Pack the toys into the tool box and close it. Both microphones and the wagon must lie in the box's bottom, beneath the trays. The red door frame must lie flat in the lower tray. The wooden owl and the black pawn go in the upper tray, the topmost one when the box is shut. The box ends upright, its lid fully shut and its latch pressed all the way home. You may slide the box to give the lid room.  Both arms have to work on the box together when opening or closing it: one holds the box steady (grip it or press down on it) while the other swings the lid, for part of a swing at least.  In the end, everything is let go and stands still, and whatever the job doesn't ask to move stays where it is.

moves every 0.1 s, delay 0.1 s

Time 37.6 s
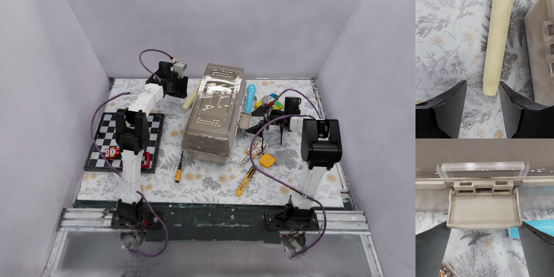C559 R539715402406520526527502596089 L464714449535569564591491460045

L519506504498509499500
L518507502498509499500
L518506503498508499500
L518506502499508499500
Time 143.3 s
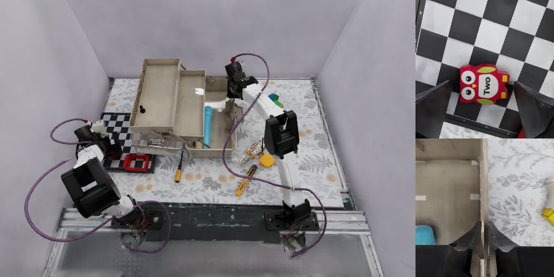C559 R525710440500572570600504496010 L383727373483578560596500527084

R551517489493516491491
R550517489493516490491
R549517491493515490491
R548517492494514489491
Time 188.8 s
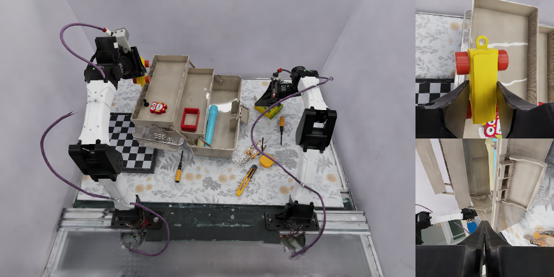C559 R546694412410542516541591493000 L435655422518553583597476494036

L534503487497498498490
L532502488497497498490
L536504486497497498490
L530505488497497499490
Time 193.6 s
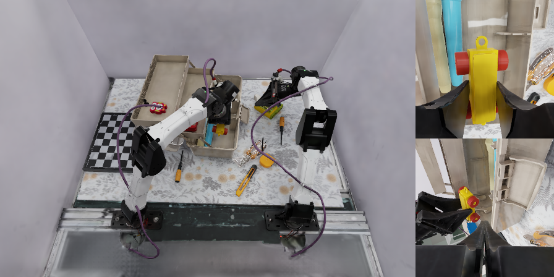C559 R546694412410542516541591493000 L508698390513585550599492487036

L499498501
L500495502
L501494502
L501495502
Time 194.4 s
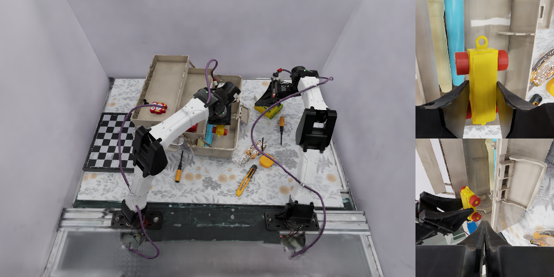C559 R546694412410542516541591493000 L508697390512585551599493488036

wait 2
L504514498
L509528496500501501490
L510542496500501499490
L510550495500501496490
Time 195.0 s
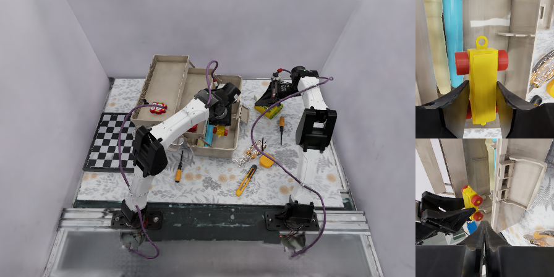C559 R546694412410542516541591493000 L509703390511586550599494488036

L509546499501501492490
L509533503502500489490
L512513506504500487490
L513504506505500487490
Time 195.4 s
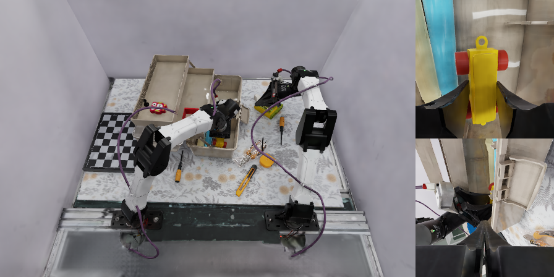C559 R546694412410542516541591493000 L509721387511588546599494487036

L510501506504500489490
L506502504503500491490
L504500503502500492490
L502501502502500493490
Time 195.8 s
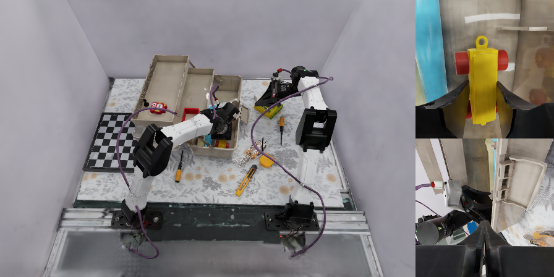C559 R546694412410542516541591493000 L511724388516586548598489487036

L501501501502500495490
L501501501501500495490
L501501501501500495490
L500504500501500496490
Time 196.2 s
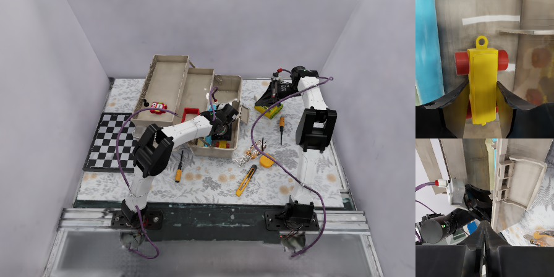C559 R546694412410542516541591493000 L512725389518585549598487487036

L499504499500500497490
L498502498
L498501497
L497502497
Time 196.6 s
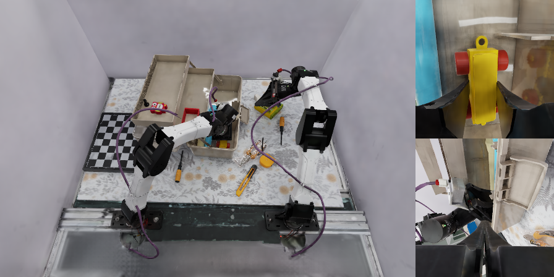C559 R546694412410542516541591493000 L512726390519584550598485487036

L497502496
L497502496
L497502496
L497501496
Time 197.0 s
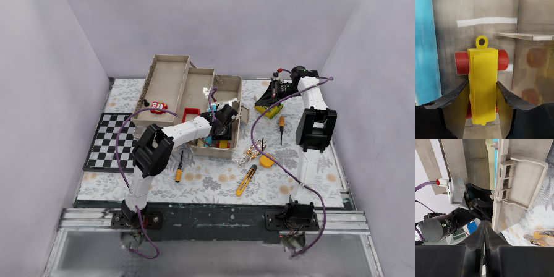C559 R546694412410542516541591493000 L512726389520584550598484487036

L497501497
L497501498
L498501499
L498501499
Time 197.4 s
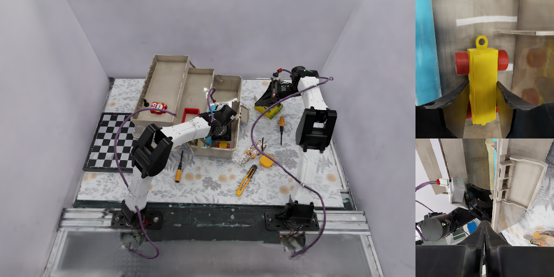C559 R546694412410542516541591493000 L512726389521584550598483487036

L498501499
L498501499
L498501499
L498501499
L498501499
L498501499
L498501499
L498501499
L498501500
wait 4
L499501500500500501514
L499501500500500501514
L499501500500500500513
L502499503
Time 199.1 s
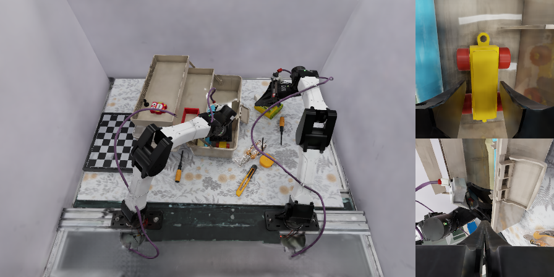C559 R546694412410542516541591493000 L510727387519586548598485487048

L504497505502500498500
L505496505503500498500
L506495505503501498500
L506495505503500498500
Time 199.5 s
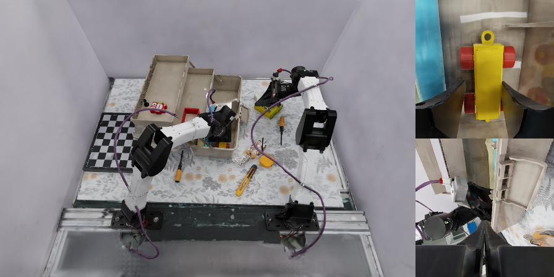C559 R546694412410542516541591493000 L510727388519586548598485488048

L505496504502500498500
L503485502
L501474501
L499460501501500502500
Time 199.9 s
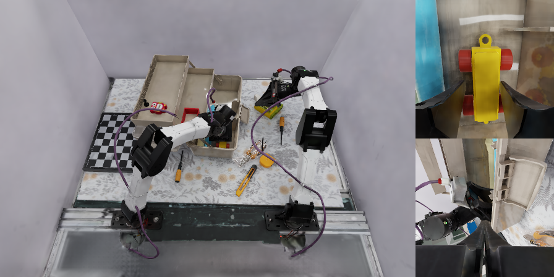C559 R546694412410542516541591493000 L510727388519585549598485487048

L499446501502500504500
L498448500502500505500
L495449496502502507500
L491453492500503510500
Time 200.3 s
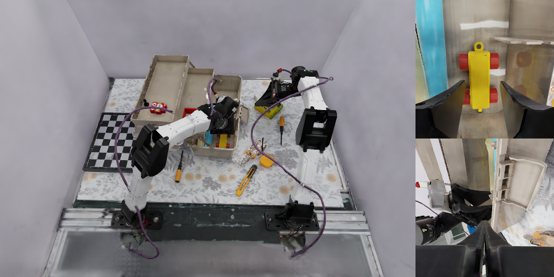C559 R546694412410542516541591493000 L512713392518583552598486488048

L492457490500504511500
L492455490501504509500
L488463488500505508500
L485470488498504508500
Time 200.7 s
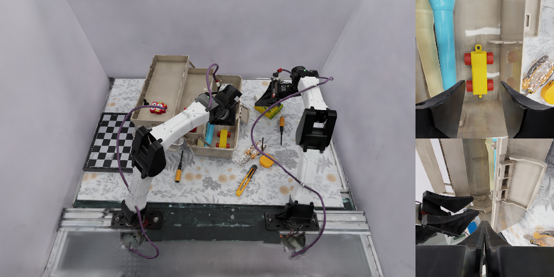C559 R546694412410542516541591493000 L511697392517581556598491484048

L481466490498503503500
L479459492499501498500
L476458492499500495500
L478462493499499494500
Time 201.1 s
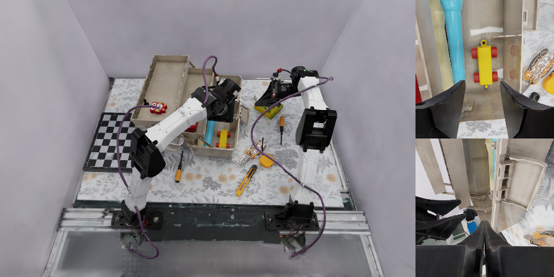C559 R546694412410542516541591493000 L507689391516582555598493483048

L478457495500499491494
L478456495500500490494
L477456495499501489495
L471457499500501488500
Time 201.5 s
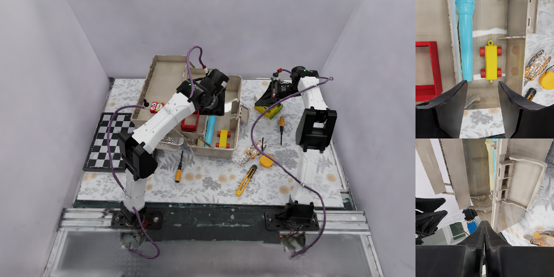C559 R546694412410542516541591493000 L499678392520580557598486486043

L467461501501501488500
L467467500502502489500
L466476501502503490494
L468484505502504490494
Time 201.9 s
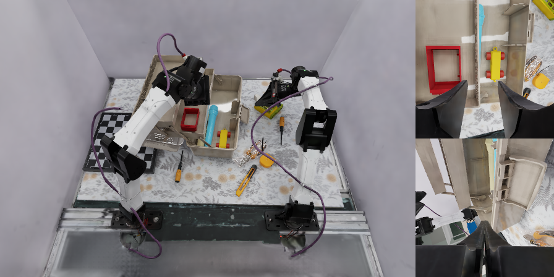C559 R546694412410542516541591493000 L486667395525575561597477489041

L469488509502504490500
L468490513504504490500
L469491513505505490500
L469490513506506490500
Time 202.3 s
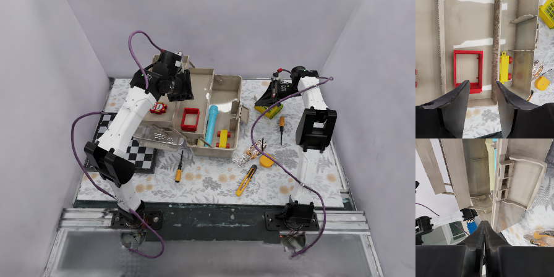C559 R546694412410542516541591493000 L472665399529572563595470491037

L481490509505506491500
L482489510506507491494
L481491511506507491494
L473492513506507490500
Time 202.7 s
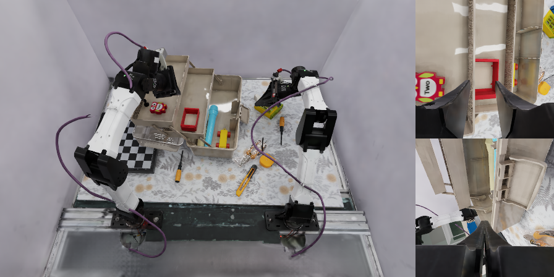C559 R546694412410542516541591493000 L463663403533568566593465489032

L478491511505505491500
L478490511506506491500
L481489510507507491500
L475489511507508490500
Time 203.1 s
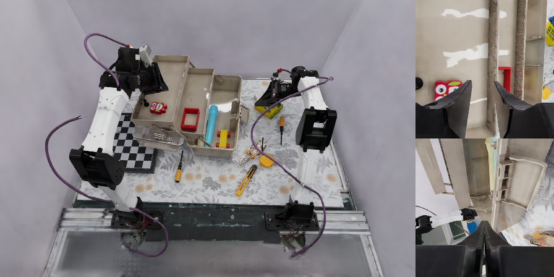C559 R546694412410542516541591493000 L451662408536563569591460488031

L479491509506506492500
L478490510506506492494
L480492512506508491494
L475492515506508490500
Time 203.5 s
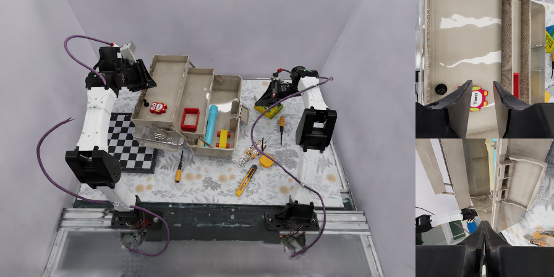C559 R546694412410542516541591493000 L439660412540556572588455487026

L479495515505507492500
L478495517505507492500
L480492517507508491500
L474488519508508490500
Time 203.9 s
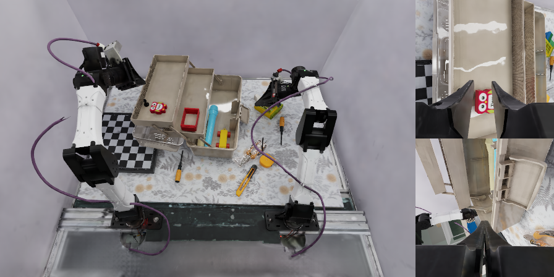C559 R546694412410542516541591493000 L428660416542552574586450486026

L477489517507506491500
L477492518506506491494
L480495519506507490494
L478495520506507490500
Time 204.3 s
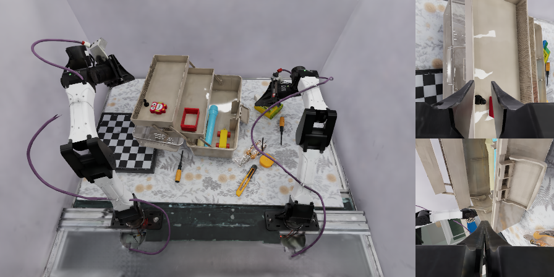C559 R546694412410542516541591493000 L419659421544547576583447485021

L475504523504506487500
L474511524502506486500
L487509519502506487500
L493516519499506486494
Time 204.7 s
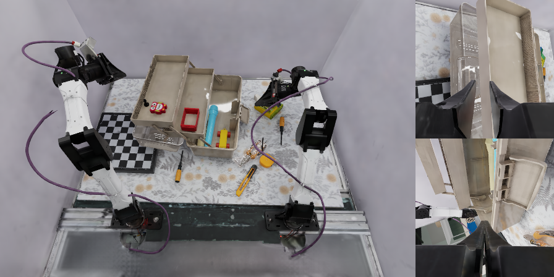C559 R546694412410542516541591493000 L408663428547542577579440485020

L498521519497505484494
L500518518498505485500
L500527519495504484500
L503531518493504484500
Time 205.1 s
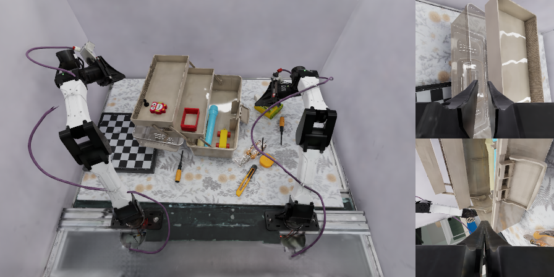C559 R546694412410542516541591493000 L406672433552541575572431488015

L506533518493503483500
L509537519491503483495
L511539519491503483495
L514542518490504482500
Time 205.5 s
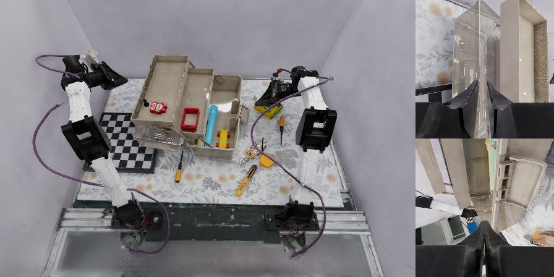C559 R546694412410542516541591493000 L405682438555542572565424495010

L512532514492504485500
R491501502500499500500 L515529514493504485500
R482503504 L518526515493504485500
R474505506500498501500 L521529517493504484500
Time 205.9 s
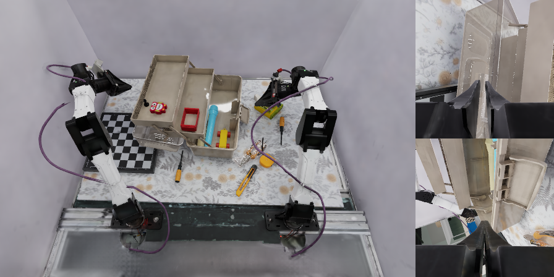C559 R545694412410542516541591492000 L405695442557544569558418504010

R477505506 L520525514494504486500
R477507505500498500500 L522530513492504485500
R481509506 L523530513492504484500
R481511507500499500500 L525531515492504484500
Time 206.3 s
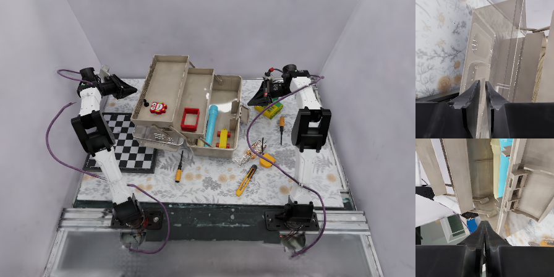C559 R537694413410541513541591495000 L408705446561544566550414511010

R484513507 L525528512493504485500
R487513506 L525525510493504485491
R490515506 L524518508494503486491
R492517505 L521514508496503487500
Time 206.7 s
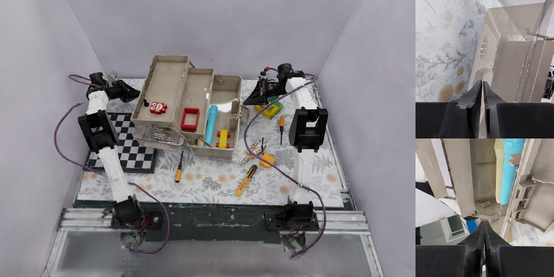C559 R533695414409540512540592495000 L413715449564544563542412519000

R493516504 L520512507496504488500
R494514504 L519511505497504489500
R495514504 L518510504497504490500
R496512504 L517508502497504491500
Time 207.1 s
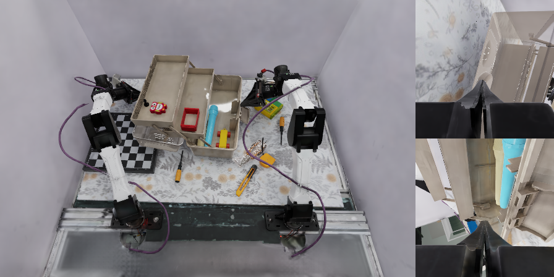C559 R530697414409540512540592494000 L415719452565543562538410523000

R497511504 L517508501497505491500
R497512503 L517509501497505491500
R497512503 L517509501497505491500
R497511503 L516507500498505491500
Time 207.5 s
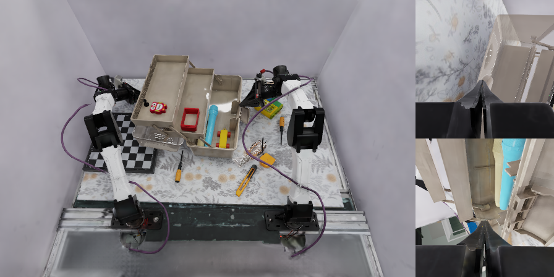C559 R530698415409540512539592495000 L416722453566543561536410525000

R498510503 L514503500499505492500
R499510502 L513500499500505493500
R499510502 L512499499500504493500
R499510502 L512499498500505494500
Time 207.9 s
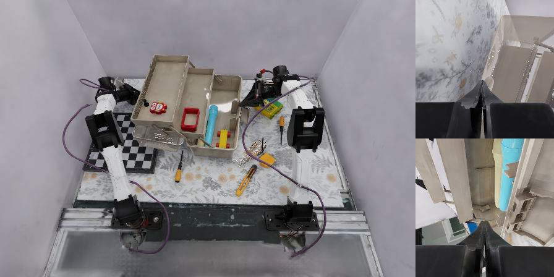C559 R530698415409540512539592494000 L417723453567543561535410526000

R499509502 L512499498500505494500
R500508502 L511501497499505494500
R500507501 L509502497498503495500
R500505501 L505501497498502497500
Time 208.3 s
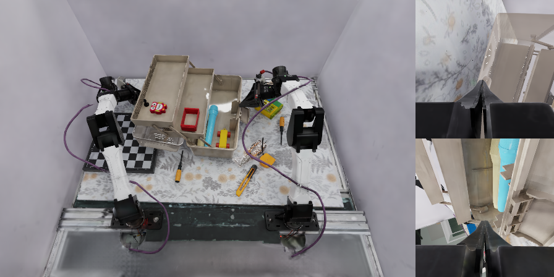C559 R529700415410541513540591495000 L420723453571540559532408524000

R500504500 L502499498
R500503500 L499499498
hold
hold
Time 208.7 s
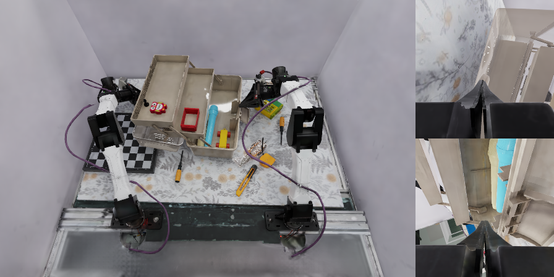C559 R529700415410541513541591495000 L421723452572539558530408524000

hold
hold
L498499501
L498499501
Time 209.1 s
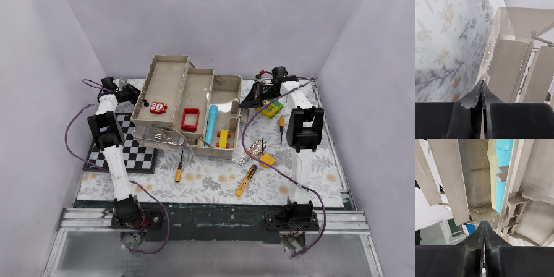C559 R529701415410541513541591494000 L421723452572539557530408525000

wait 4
R500502500
R500505500
R500508500
R500510500
